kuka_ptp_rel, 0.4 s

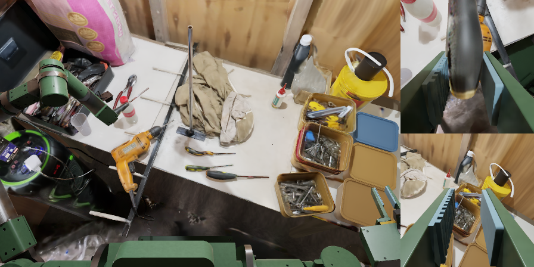R joints 145 18 -44 -132 123 101 34, 180 -477 417, 94 -3 -34, 9 -94 33, 22. L joints -21 61 -13 -97 -109 98 -31, 470 229 258, 11 -18 -98, -68 -73 6, 24. Camera 36 -49 1034, 43 -2 -90, 0 -100 2

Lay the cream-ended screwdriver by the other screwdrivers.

R: GRIP(21.0)
L: PTP_REL {A1 -6.82, A2 8.32, A3 -7.01, A4 -12.99, A5 -8.91, A6 -4.81, A7 6.16}
L: GRIP(0.0)
